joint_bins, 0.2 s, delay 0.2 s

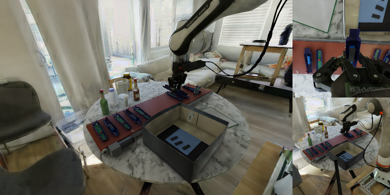R joints 18 10 -22 -122 7 133 -12, 571 -38 187, 4 2 -100, -4 100 2, 37. Camera 118 510 510, 71 -53 -46, -60 -80 -3

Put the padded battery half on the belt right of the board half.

130 152 134 148 134 131 134 0
